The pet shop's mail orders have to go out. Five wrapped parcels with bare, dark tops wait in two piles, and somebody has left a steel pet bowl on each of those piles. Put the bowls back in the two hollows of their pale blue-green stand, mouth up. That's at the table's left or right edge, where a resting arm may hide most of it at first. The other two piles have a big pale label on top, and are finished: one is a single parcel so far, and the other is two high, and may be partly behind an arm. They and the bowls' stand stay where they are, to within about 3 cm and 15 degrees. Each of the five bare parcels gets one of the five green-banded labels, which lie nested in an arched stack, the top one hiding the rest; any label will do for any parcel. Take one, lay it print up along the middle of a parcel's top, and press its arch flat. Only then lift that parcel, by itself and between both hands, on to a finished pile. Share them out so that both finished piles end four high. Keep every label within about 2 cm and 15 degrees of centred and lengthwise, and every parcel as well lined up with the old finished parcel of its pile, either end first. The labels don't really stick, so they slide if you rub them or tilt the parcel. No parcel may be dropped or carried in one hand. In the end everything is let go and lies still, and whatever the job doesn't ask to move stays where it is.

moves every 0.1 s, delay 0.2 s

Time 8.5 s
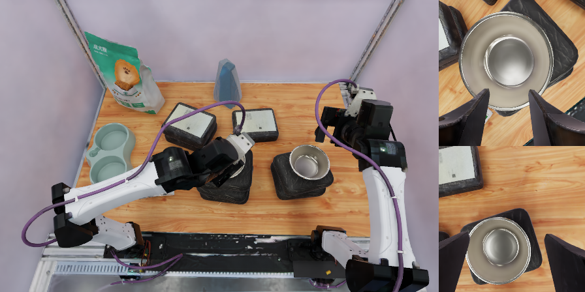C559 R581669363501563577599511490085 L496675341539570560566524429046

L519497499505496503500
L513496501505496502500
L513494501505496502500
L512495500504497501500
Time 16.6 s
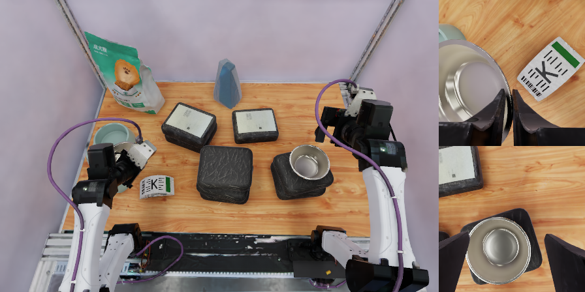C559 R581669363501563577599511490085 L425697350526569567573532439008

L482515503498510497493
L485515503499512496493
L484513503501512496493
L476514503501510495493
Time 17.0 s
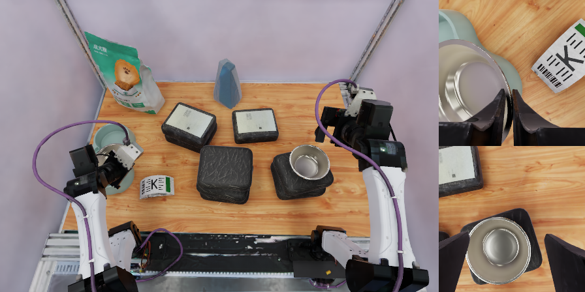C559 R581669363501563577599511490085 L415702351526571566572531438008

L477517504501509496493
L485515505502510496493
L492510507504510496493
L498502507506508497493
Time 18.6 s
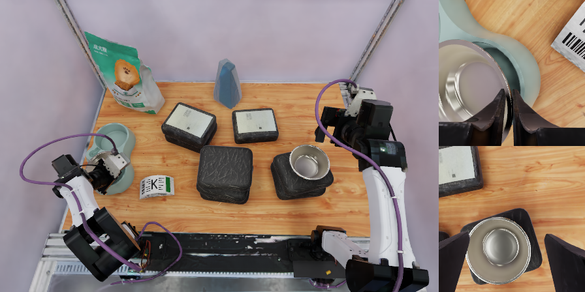C559 R581669363501563577599511490085 L401718352531573561567529431008

L509499503502502494493
L509499502502502494493
L509498502502502494493
L508499502502502494493
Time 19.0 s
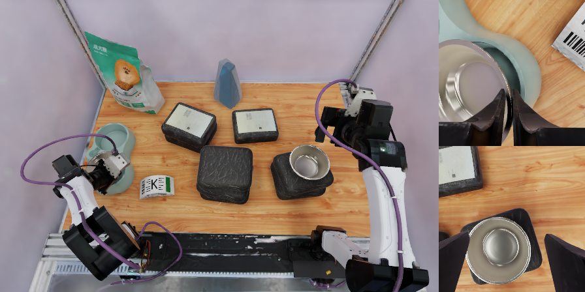C559 R581669363501563577599511490085 L400718352531572561567529432008

L507500501501502495493
L505500500500501497493
L503500499
L502500499
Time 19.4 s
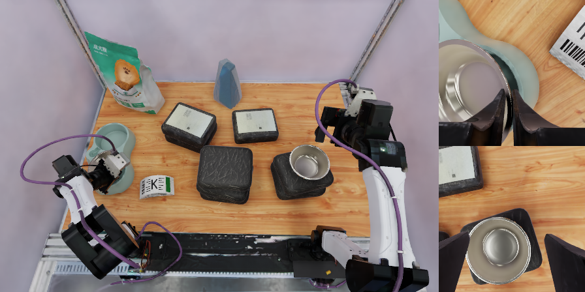C559 R581669363501563577599511490085 L402718353535570562567527431008

hold
hold
R500494503500500500460 L501501498
R500489506500500500460 L500502498
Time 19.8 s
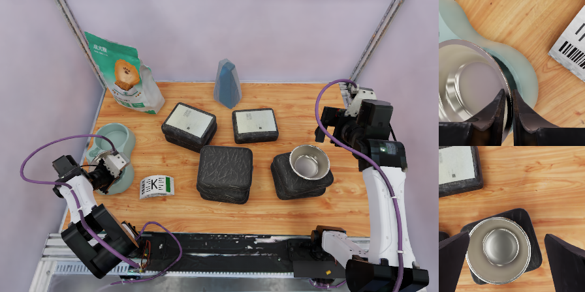C559 R581669363501563577599511490085 L403718353536569562567527431008

R500475512500500500460 L500502497
R501460517501500500460 L500503497
R501462514502500500460 L500502497
R500467511502500500475 L499500498500500501517
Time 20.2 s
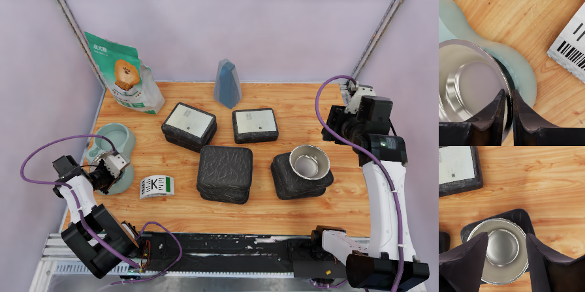C559 R581667365501565576599511490034 L403719353536570562567526431008

R499474506 L498497499501500501517
R499479505 L498491499501500501515
R499483504 L498485499
R499492499 L501476499501501501500
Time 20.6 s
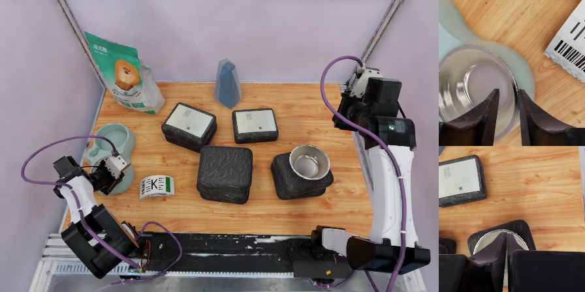C559 R582657370501563577599511490000 L403719352537570561567526430024

R499494497 L503468501502502501500
R499492498 L515469500502506501500
R499491499 L527473497501509500500
R499491500 L539478495500510500500
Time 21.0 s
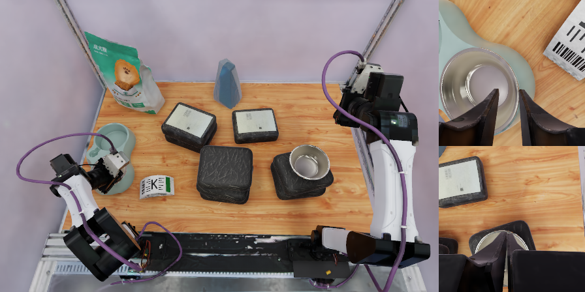C559 R582656371501565576599511490000 L404713352537569562566527430024

R499492501 L544479495500510500500
R499496500 L539480496499507500500
L536482495498504500521
L534483495497502500521
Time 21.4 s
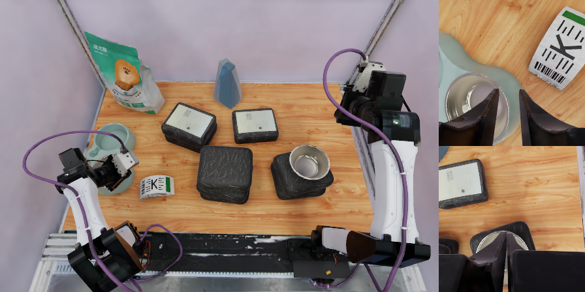C559 R582654371501563577599511490000 L416707351545568558556530422024

L534482496497502502515
L521485499498499502500
L519484501499497503500
L520483503499497503500
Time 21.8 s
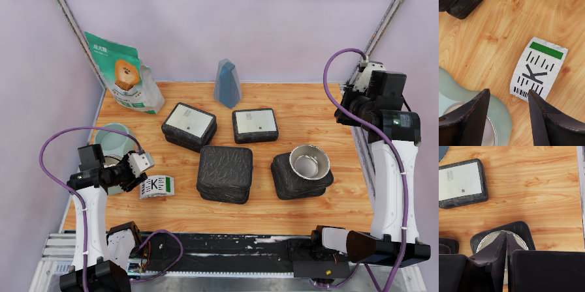C559 R582654370501563577599511490000 L431702348553567552546528416045

L528480505501499504500
L520480508502497504500
L518479511504495503500
L521478512504495503500
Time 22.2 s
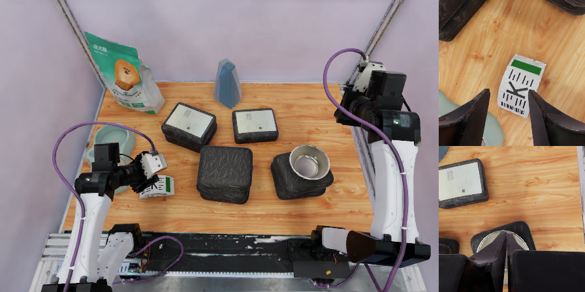C559 R582654370501564577599511490000 L442699345557568545539526411045

L529474512506497503500
L523476513506497502500
L521477516506495502500
L523477517506494502500
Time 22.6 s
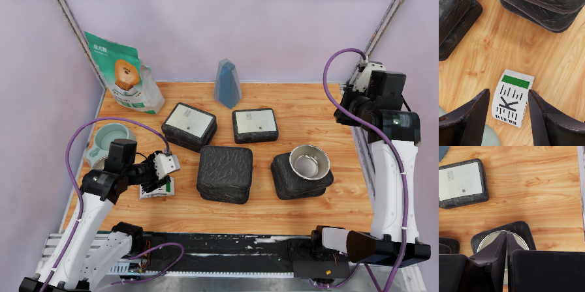C559 R582654370501564577599511490000 L453695342560569540532526409045

L533473515506497501500
L528475516507497500500
L527474518507495499500
L530474517508496499500
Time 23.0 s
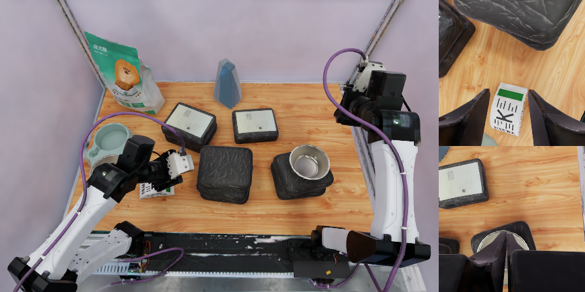C559 R582654370501564577599511490000 L462691341561571536526525407045

L538471515508498499500
L532473515509498498500
L532477517508496497500
L534480516508497497500
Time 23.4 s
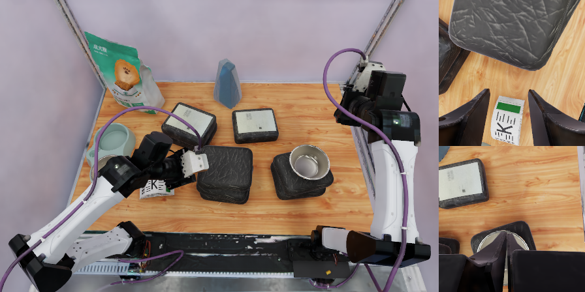C559 R582654370501564577599511490000 L472688341561572532520525405045

L544476514509499497500
L537478514509498496500
L537480515508498496500
L538482516508497495500
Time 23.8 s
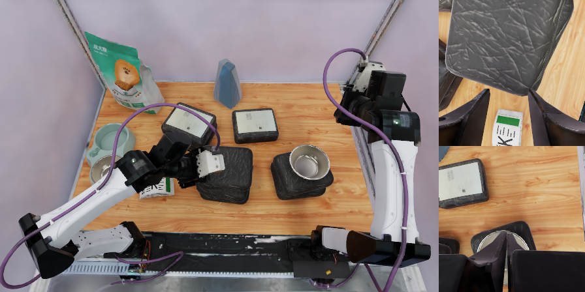C559 R582654370501564577599511490000 L483687340562573528514525404045

L548481514508500495500
L542483513508499495500
L542483513508499495500
L543481514508499494500
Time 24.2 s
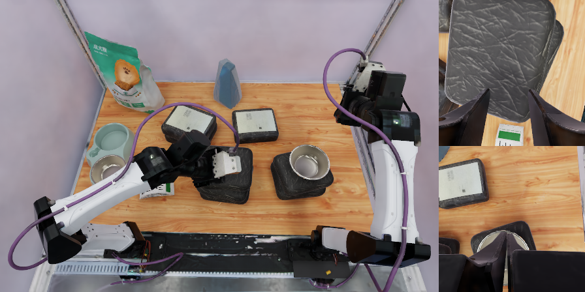C559 R582654370501564577599511490000 L494686339563574525508526404045

L551480512508500494500
L543482513508499494500
L543484512507499494500
L544484512507500494500
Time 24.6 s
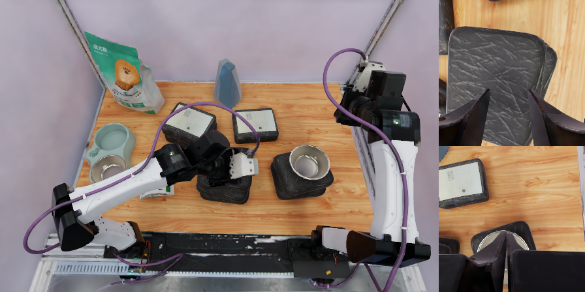C559 R582654370501564577599511490000 L505686339564574522502526404045

L552483511507501493500
L544485510507500494500
L543489509507501494500
L545489508507501494500
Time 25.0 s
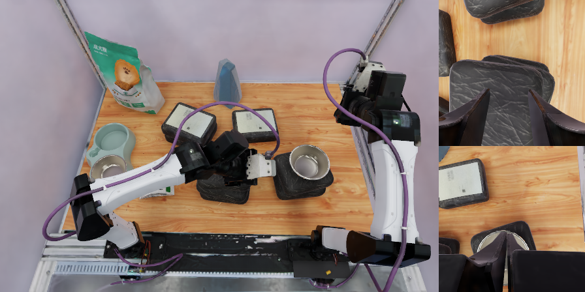C559 R582654370501564577599511490000 L517686338565573518497527404045

L553488508507503493500
L545489508507502494500
L545491508507502494500
L546491507507503494500
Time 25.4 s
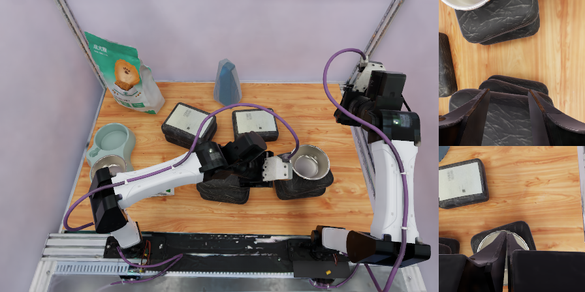C559 R582654370501564577599511490000 L528688337566573515492527404045

L554491505507505493500
L545492505506504494500
L545494503505504494500
L547493503505505494500
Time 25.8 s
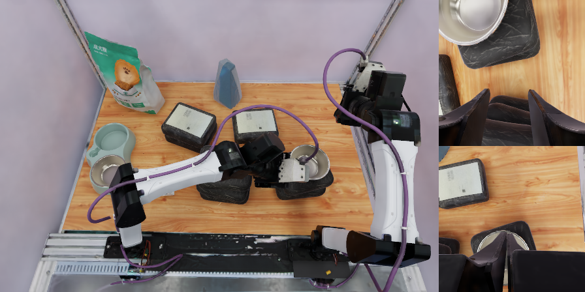C559 R582654370501564577599511490000 L540690337567573513487528405045

L551491502505506494500
L542495501505505496500
L533499500504504497500
L527498500504503498500
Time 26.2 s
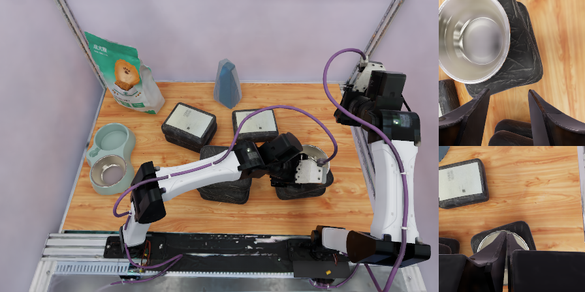C559 R582654370501564577599511490000 L553690337570571509482530406045

L527495501504503497500
L526494501504503497500
L521496500504503498500
L518496500503502498500
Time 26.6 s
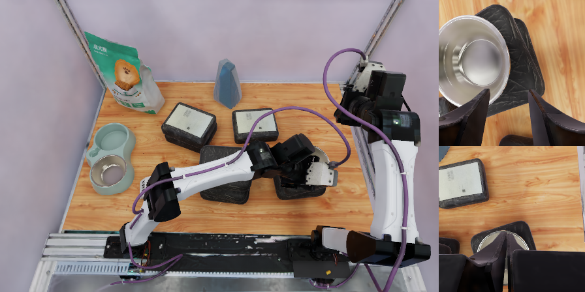C559 R582654370501564577599511490000 L560692337571570506478530407045

L515496501503501498500
L514496501503501498500
L514496501504501497500
L515496501504502497500
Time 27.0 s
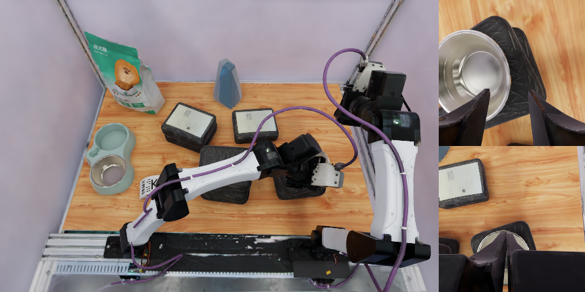C559 R582654370501564577599511490000 L564692336571571504475530408045

L514496500504501497500
L513495501503501497500
L510494501503500497500
L509494502503499497500
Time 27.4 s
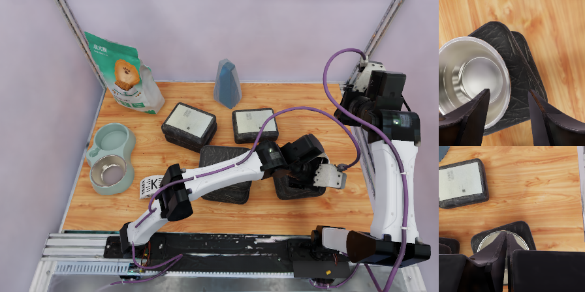C559 R582654370501564577599511490000 L566693336571571503473530409045

L508493503504499497500
L508493503504499497500
L507494503504499497500
L506496504503498498500
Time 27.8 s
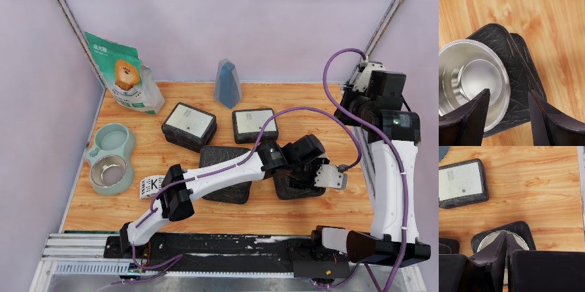C559 R582654370501564577599511490000 L567693335571571502472530409045

L504497505503498498500
L503497506502498498500
L502498504
L501499502
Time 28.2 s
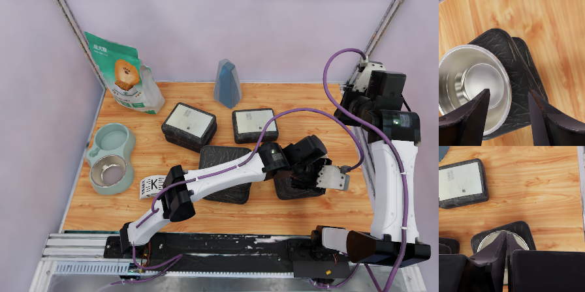C559 R582654370501564577599511490000 L568692335572570503473533409045

hold
hold
L498502500
L498502500
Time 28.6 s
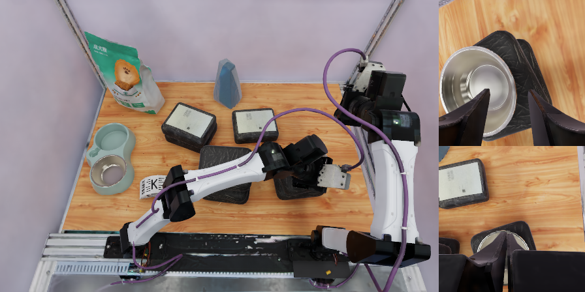C559 R582654370501564577599511490000 L569691336573568505474534410045

L498502500
L498501500
L498500500
L498500500
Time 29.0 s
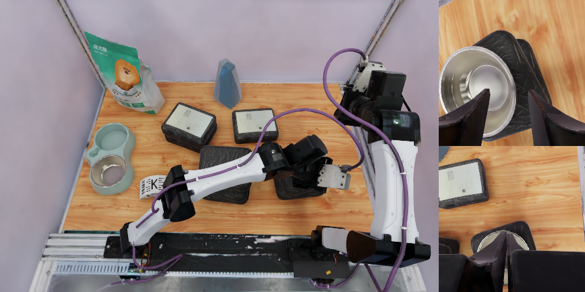C559 R582654370501564577599511490000 L569692336573568505474534410045

L499498500
L499498500
L499498499
L499498499
L499498499
L499498499
L499502501
L499505503
L500514508
L502520510
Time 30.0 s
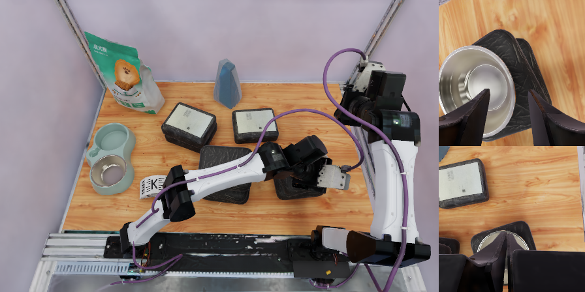C559 R582654370501564577599511490000 L569693336572569505474534410045

L504520513
L505517515501500497500
L507508514501500496500
L508502510501501495500
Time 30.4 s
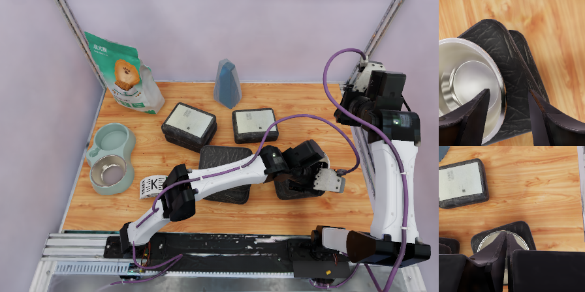C559 R582654370501564577599511490000 L567701337569572504473532409045

L507501506501501496460
L505503504500502497460
L503503503500501498469
L502503503500501499493
